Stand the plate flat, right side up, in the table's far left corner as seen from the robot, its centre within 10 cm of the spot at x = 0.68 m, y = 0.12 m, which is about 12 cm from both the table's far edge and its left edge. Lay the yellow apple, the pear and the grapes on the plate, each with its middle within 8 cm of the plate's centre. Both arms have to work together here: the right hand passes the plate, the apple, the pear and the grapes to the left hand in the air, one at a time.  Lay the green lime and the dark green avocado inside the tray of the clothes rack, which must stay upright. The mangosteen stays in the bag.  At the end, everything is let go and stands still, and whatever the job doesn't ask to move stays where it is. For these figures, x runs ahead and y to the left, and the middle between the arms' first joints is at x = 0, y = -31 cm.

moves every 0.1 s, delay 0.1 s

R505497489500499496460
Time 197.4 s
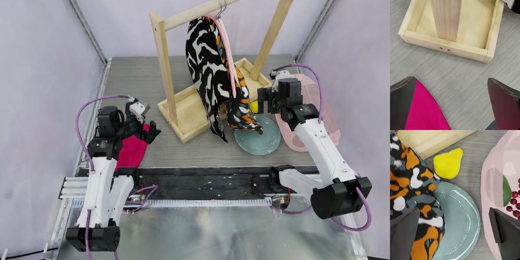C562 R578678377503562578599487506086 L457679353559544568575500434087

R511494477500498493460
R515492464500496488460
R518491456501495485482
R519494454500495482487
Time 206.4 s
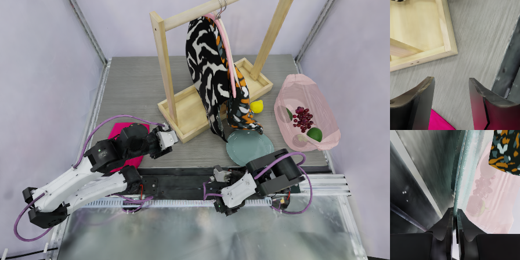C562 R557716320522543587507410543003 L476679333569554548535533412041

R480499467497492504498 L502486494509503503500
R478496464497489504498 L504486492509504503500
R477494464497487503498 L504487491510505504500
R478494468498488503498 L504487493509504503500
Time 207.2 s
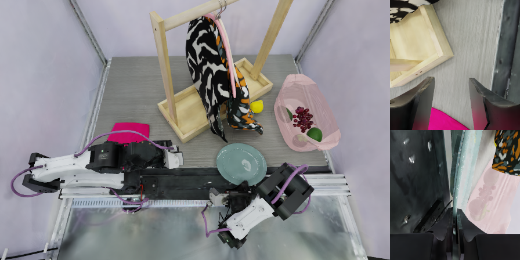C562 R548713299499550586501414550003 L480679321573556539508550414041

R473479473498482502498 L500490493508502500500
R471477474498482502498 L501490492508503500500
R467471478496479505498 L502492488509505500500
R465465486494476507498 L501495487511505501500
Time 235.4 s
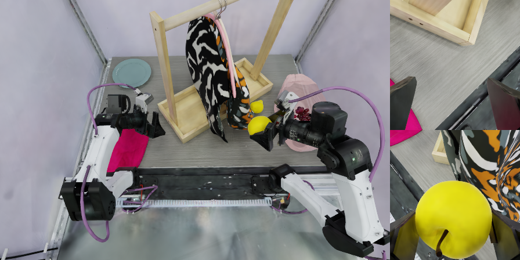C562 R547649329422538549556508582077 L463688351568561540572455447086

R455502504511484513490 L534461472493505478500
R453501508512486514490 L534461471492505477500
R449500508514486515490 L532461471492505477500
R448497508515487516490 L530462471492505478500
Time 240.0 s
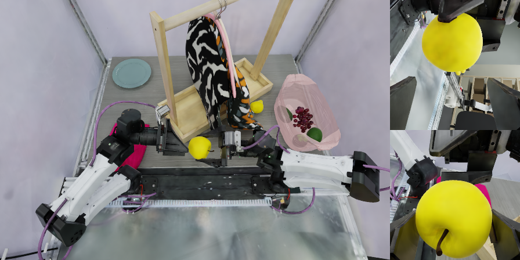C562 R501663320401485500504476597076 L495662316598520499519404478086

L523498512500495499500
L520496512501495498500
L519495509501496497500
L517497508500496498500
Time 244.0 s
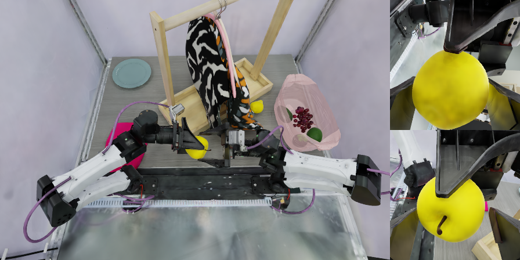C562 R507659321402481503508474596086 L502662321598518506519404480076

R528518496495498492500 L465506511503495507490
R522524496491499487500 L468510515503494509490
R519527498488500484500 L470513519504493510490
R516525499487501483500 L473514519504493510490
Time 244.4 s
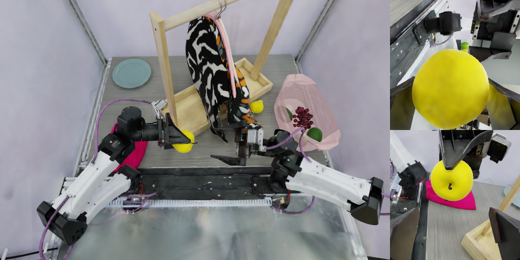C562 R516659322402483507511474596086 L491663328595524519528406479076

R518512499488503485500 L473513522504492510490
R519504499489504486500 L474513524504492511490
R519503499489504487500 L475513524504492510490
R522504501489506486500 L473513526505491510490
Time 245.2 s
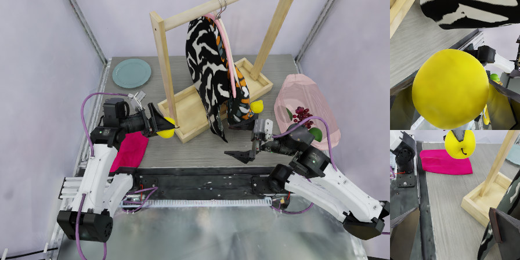C562 R529656326403506525524486596086 L473670346581539545551416482076

R524506498489507484500 L468511533505491512490
R517508499491505487500 L476507524505494509490
R517510502490506487483 L476507526505494510490
R517511503490507486483 L474507529505494510490
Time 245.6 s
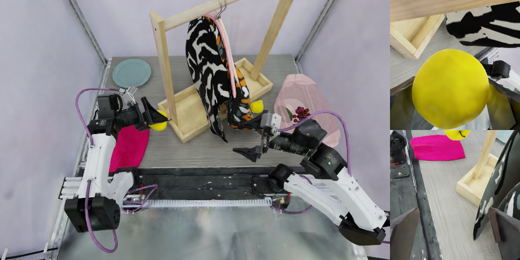C562 R535654326406516531530490595081 L465673354573544552559420485076

R521506504490509486488 L470506536505492511490
R516504502493506489500 L476504529505494509490
R516506503493507489500 L476506531505494509490
R516508504492507488500 L474504534506494510490
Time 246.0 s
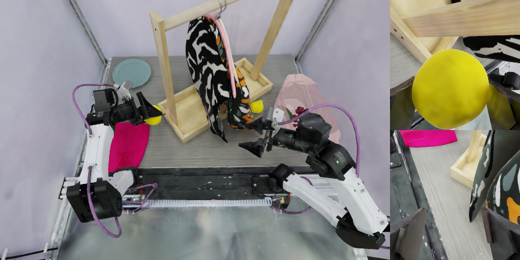C562 R540654328412527538538492592069 L459676362567549556565425489076

R519504507492510487500 L469502542508493511490
R514504506494508489500 L475501536507494510490
R515506507494508489500 L476502536507494510490
R517507508493509489500 L475501538507494510490
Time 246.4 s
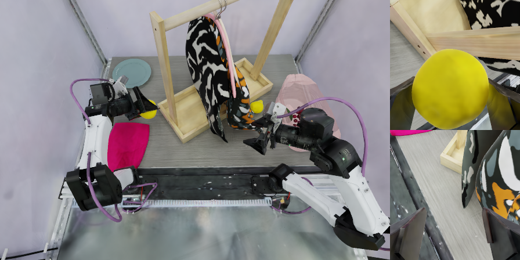C562 R544654331419537546547493588069 L452678371560552561571430490076

R520504510493510488500 L471501546508493511490
R515503508494507490500 L475501538507494509490
R516505508494507490500 L475501538507494509490
R517506508494508490500 L475500540507494510490
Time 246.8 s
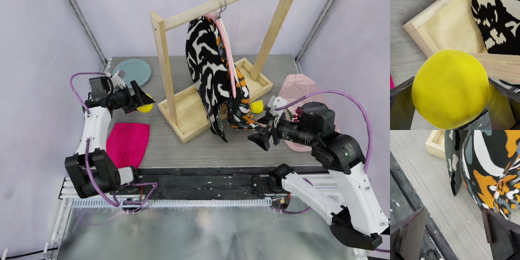C562 R549654334428546551555493583069 L447680380553554565576435492076

R521504512494510489500 L471500548508493511490
R515503509495507492500 L476501539507494509490
R516505510494507491500 L475501539507494509490
R517506511493508491500 L475500541507494510490
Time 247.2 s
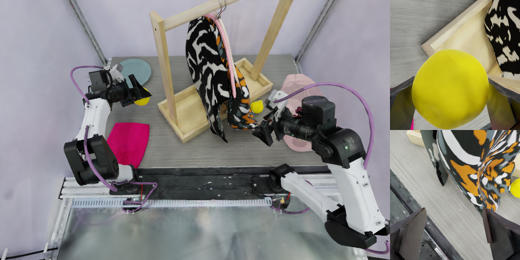C562 R555654338438553557563491577069 L441682390547556569580440494076

R521504514493510490500 L471499549508493511490
R516503511494507493500 L476500540507494509490
R517505512494507493500 L476501539507494509490
R519506514493507493500 L476500541507494510490
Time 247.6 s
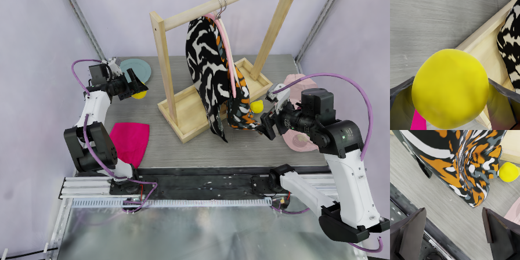C562 R560655344449561561571490570069 L436684401540557572584446496076

R523505518493509492500 L473500550508493511490
R516504514494506493500 L477500540507494509490
R516507517493506494500 L478502540507494509490
R519507520493507495500 L478500541507494509490
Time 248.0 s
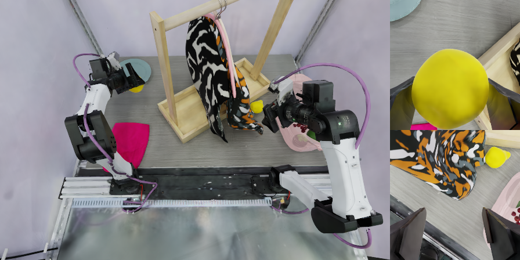C562 R567657350461568562577488562069 L431686411533557575587451499076

R524506526492510495500 L475499550508494510490
R518505520494507496500 L479500540507495509490
R514508522493505498500 L479502539507495509490
R514510525494505499500 L479502541507494510490
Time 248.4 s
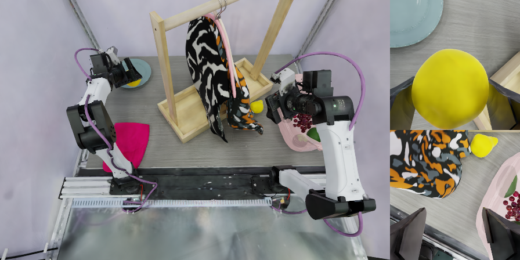C562 R573660358471575559583489554069 L425688421526556578590456502076

R517510533494507501500 L476500550509493511490
R512505528497505501500 L481500540508495509490
R508507532497504502500 L482502539507495509490
R504509535497503504500 L482501541508494509490
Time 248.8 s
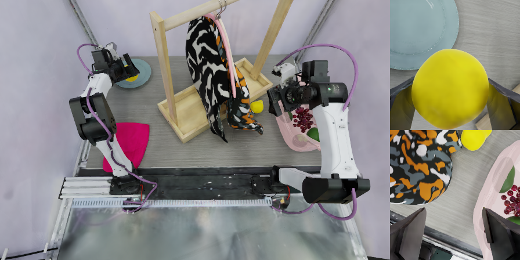C562 R578666366476580554588494548069 L420691432519555581592462505076

R505509541497505505500 L479500550509494510490
R503507534498504505500 L484501540508495509490
R499510534498504505500 L483504539507495509490
R496510534499505505500 L482503540508494509490
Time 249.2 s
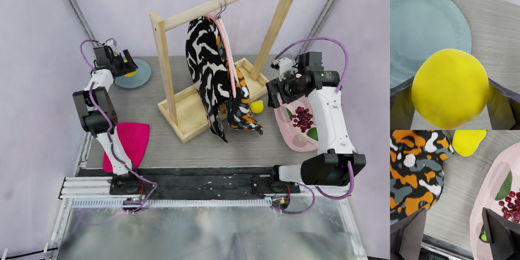C562 R581671376477583551589497545069 L415694442512553584594468507076

R496513541498506505500 L480502549510493510490
R496511534498505505500 L484502539508494509490
R495513534498506504500 L484506537507494509490
R494513534498507503500 L483506539508494509490
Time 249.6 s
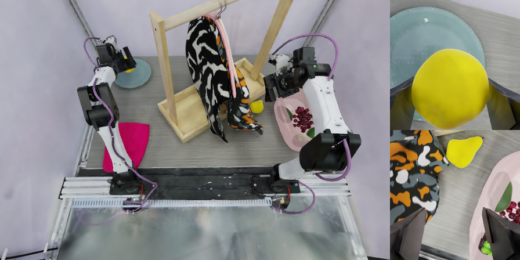C562 R581677385478585548592502540069 L411697453505551586596473510075

R493515538498507503500 L481504545510494510490
R492514533498506503500 L484505537509494509490
R494513527498506502500 L487508530507495508490
R494509523499505502500 L489505526507495507490
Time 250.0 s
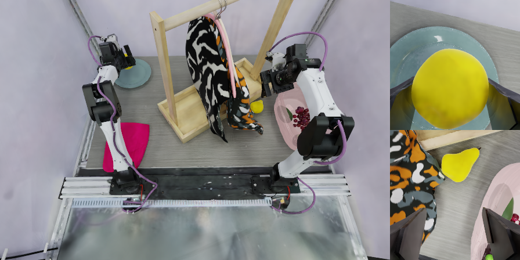C562 R581683394480587545594504534069 L407702462499547588597478513075

R495506523500504502500 L490501526508496506490
R494507520500504502500 L491501524507496506490
R494507517500503502500 L492502520506496505490
R494504514500503502500 L493500518506497505490
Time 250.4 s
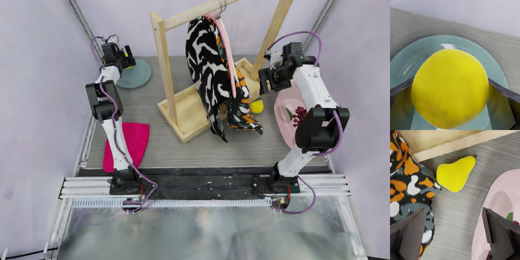C562 R581687399482588545595504530069 L404705467495545589597481515075

R494502513 L495499516506497505490
R494502513500502502500 L495498516506497505490
R494503512 L495498516506497504490
R494504512499502502500 L495499516506498504490
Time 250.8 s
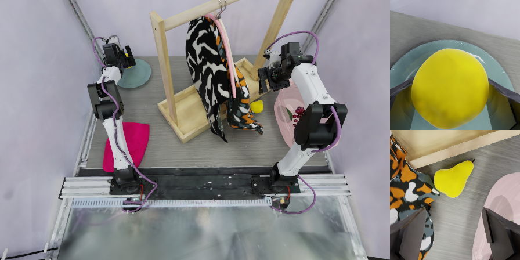C562 R581688402483588545596504528069 L403707470493543590597482516075

R493502509 L496498513505498504490
R493500507 L497497510504498504490
R493498505 L497495509504498503490
R493497504 L497493509504498503490
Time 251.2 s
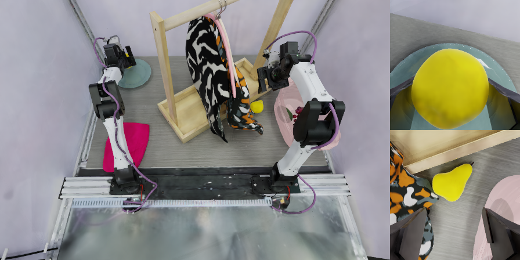C562 R581689403483588544596505527069 L403708471493543590597483516075

R493498504 L498493508504498503490
R493498504 L498496507504498503490
R494498503 L499498506503499502490
R496499501 L499499504
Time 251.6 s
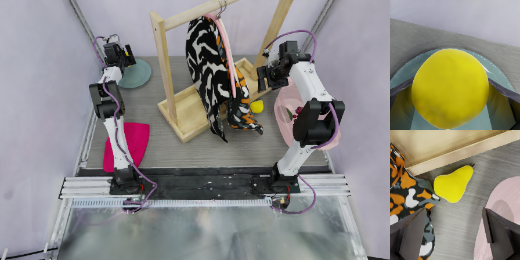C562 R580689404483588545596505527069 L403706472491540591597484517075

R498500500 L499499503
L499497501
L499496501
L500497500
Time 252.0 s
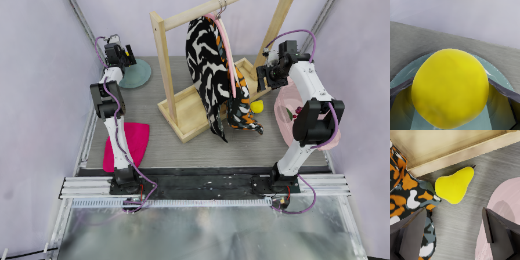C562 R580689405483588545596505526069 L402707473490539592597485517075

L500498500
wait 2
R498506499497503502500 L502504503
R497513499493507504500 L504509506
R495525498489511506500 L505515508
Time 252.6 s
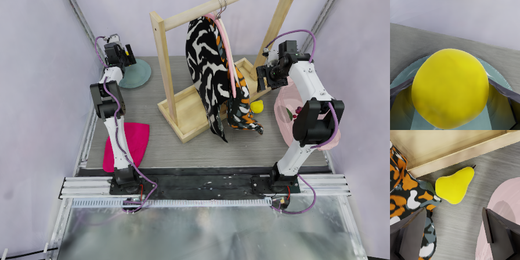C562 R580689405483588544597507524069 L402706474490538592597485516075

R494534496485513507500 L506523507
R493541491482514506500 L506528504
R493544489481513506500 L504527502500499499490
R494542487481511504500 L502517501
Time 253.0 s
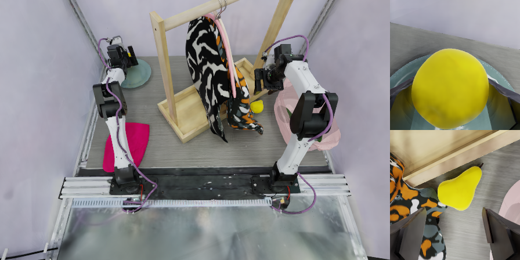C562 R578701405483593533598514511069 L404713476491539592598485516075

R495537486483509503500 L501510500
R496525486487506502500 L501510498
R497519487490504501500 L501513496
R498515487491503501500 L502515495497500498490
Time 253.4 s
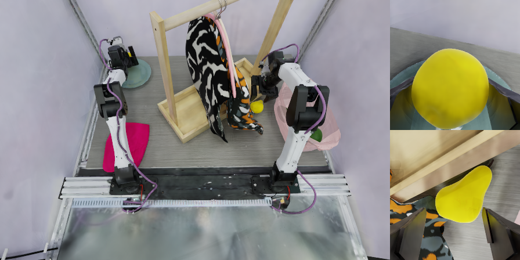C562 R577711404482596523598518502069 L403711477490535593598485516075

R499516487491502501500 L502516495496500498490
R499514487491501500500 L502515495496500498490
R500513487492500500500 L502512496497500498490
R500510488494500500500 L502510497
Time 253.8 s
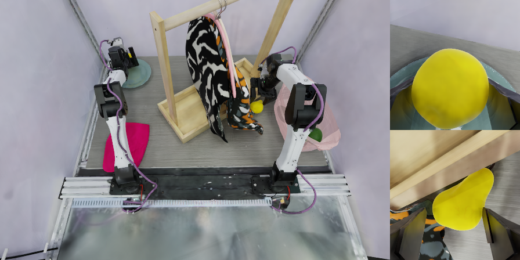C562 R577715403482597518598518500069 L404713476490537593598485516075

R500510489494499500500 L501507498
R500510489495499500500 L501503499
R501512489494499500500
R501513489495499500500
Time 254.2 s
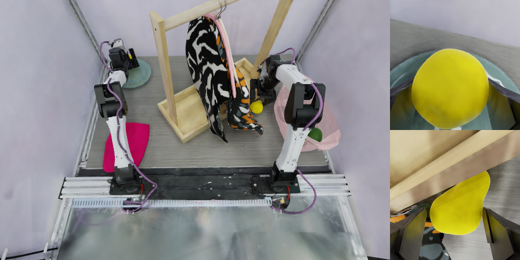C562 R577716403482597517598518500069 L404715476490537592597485517075

R501512490495499500500
R501510490495499500500
R501509490496499500500
R501507490496499500500
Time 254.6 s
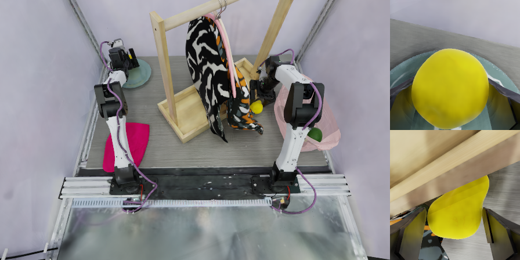C562 R577718403482597515598518499069 L404715476490537592597484517075

R501506491497499500500
R501506490497499500500
R501506491497499500500
R501505491497499500500
R501502495
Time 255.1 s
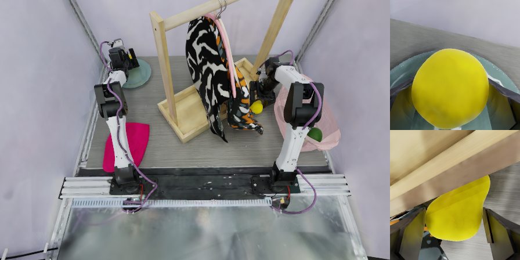C562 R577719401482597514598518499069 L404715476490537592597484517075

R501501496
R500500497
R500500497
hold
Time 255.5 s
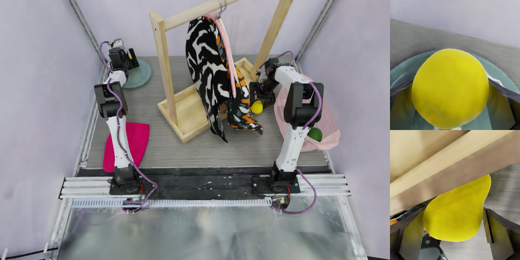C562 R577720401482598513598518500069 L404715476490537592597484517075

hold
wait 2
R500499499499500500460 L500501500499500500514
R500499499500500500460 L500501500499500500512
R501499500500500500460 L500501500499500500511
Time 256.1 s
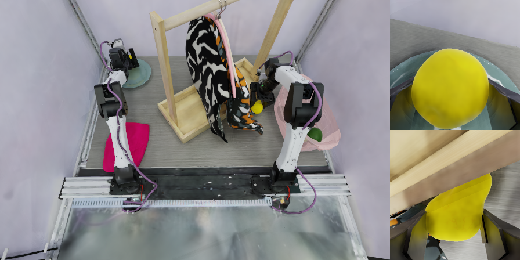C562 R577720400482598512598518500056 L404716475490539591597484517085

R500499500500500500460 L500497502
R500499501500500500460 L499493504503500501500
R500500501500500500460 L499491504504500501500
R501500501 L499491504504500501500
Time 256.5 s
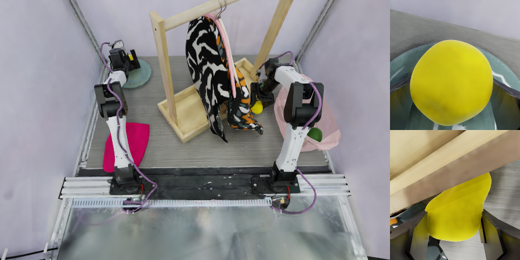C562 R577720400482598512598518500056 L404717475491541591597484517086

L499491504504500501500
L499492504504500501500
R501493501502500500490 L499484495
R501487500504501500490 L499476485
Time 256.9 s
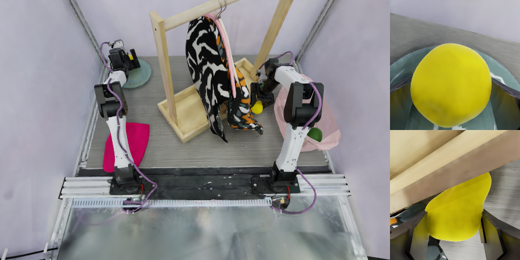C562 R577720400482598512598518500056 L404716475490539592597484517086

R502479500506501500490 L501468474501501501500
R502472499508501500490 L501451468
R502471500508501500490 L499448474503501502500
R501469500509501500490 L503442474505503505500
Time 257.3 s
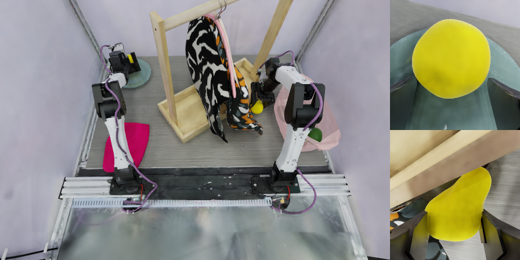C562 R577716400482597515598518501056 L406714467491542590597484517086

R502470499509501500490 L506445471506505507500
R502471497508501500490 L510450464504507509500
R502475498507501500490 L507456474505507508500
R503468498510501500490 L512449468507509511500
